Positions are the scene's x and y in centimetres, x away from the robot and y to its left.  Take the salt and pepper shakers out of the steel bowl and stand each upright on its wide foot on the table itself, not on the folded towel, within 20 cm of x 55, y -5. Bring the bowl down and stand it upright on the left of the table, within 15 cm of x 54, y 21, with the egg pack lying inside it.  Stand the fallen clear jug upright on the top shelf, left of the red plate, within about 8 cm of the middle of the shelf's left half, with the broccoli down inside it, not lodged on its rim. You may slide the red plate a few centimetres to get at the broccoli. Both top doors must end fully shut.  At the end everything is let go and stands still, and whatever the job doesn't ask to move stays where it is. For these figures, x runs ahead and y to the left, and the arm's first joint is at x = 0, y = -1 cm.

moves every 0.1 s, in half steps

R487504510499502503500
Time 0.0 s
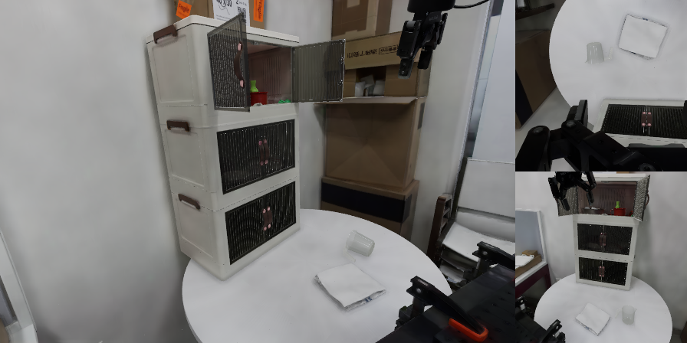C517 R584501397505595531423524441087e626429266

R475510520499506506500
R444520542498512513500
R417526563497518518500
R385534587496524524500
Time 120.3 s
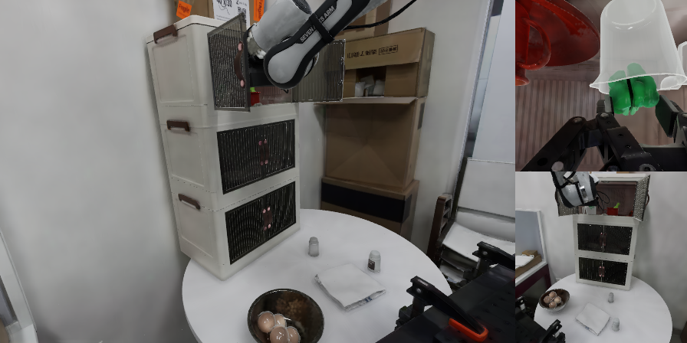C517 R469496468434547559435503424044e589445361

R494526513492502502490
R493526511492502502490
R492516510493502504490
R492510510495502503514
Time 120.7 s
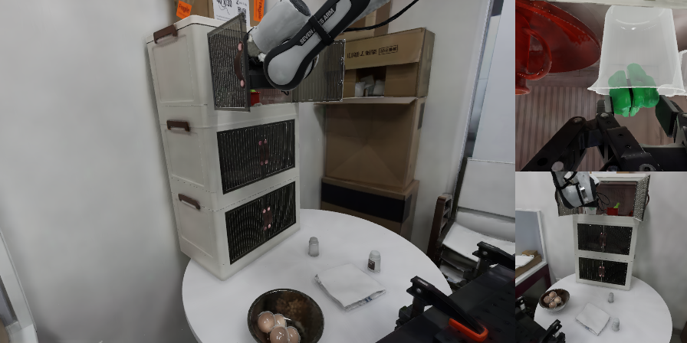C517 R469498469434548558434502425044e589446362

R492508510495500503509
R494508509497500502509
R496502509
R499492510
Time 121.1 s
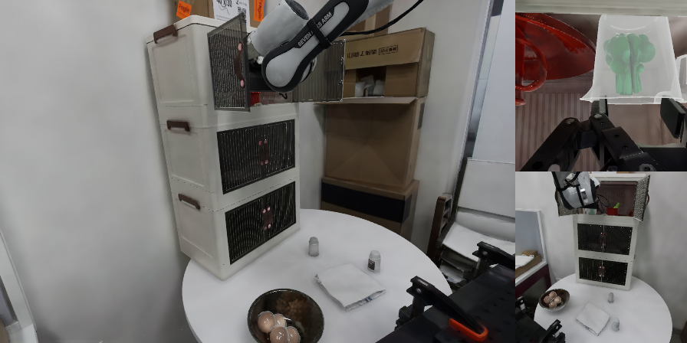C517 R468500469434549557434499425053e589447363

R501490506
R502490503
R502492499
R502494499
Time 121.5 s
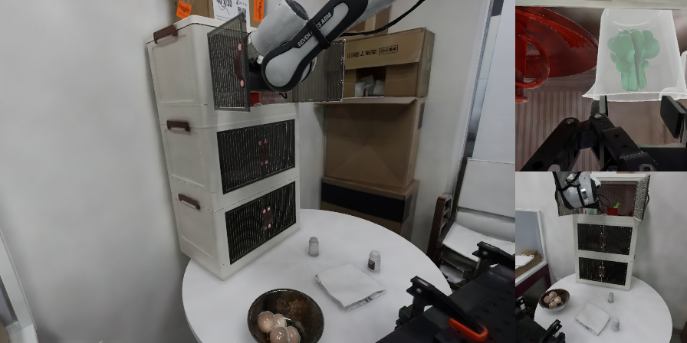C517 R468499470434549557434499425053e589448364

R501496497
hold
hold
hold
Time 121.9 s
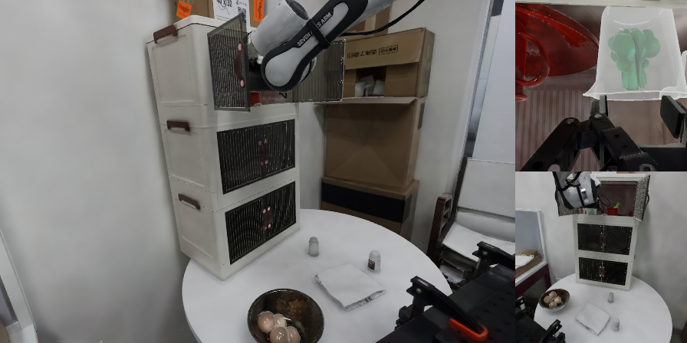C517 R468499470434548557434500425053e589448364

hold
hold
hold
hold
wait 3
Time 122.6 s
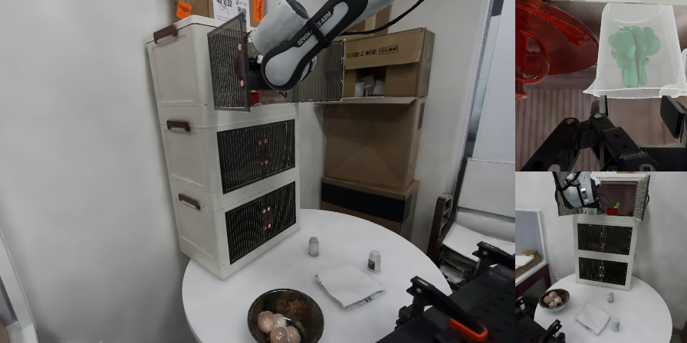C517 R468499470434548557434500425053e590447363

R502502499
R501504497
R501504497
R507492493502500503500
R512478488505500504500
R532476483508500505487
R547478478509502504487
R564496475507504500469
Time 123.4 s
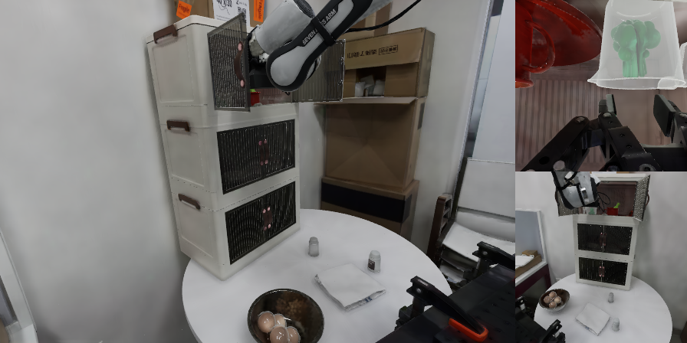C517 R471496469433545559435502424040e590445361

R572510472505504497479
R569526471505504492462
R566536474504502491472
R540552485503500489479
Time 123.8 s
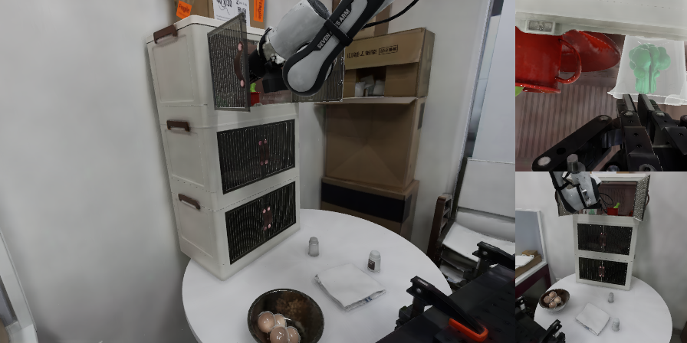C517 R481499467436545562434508425006e590440356

R515566498500498488489
R494578506496496486500
R481592512494492483500
R478582514489492479500
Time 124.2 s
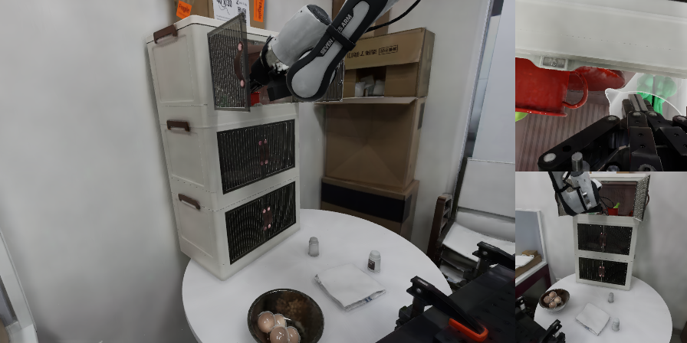C517 R483508467439552561435512425000e590440356

R477558519484492477500
R481530526482494478500
R487512532482494478500
R488508533480496479500
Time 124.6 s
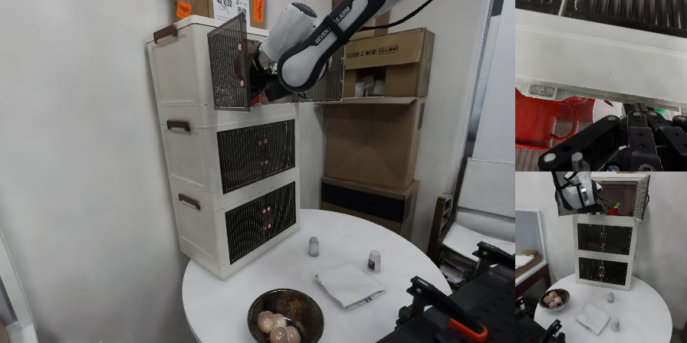C517 R483514467447566553438513422000e596443361

R487512532479496480500
R483512529477496481500
R483514529478496483500
R484510531482498485500
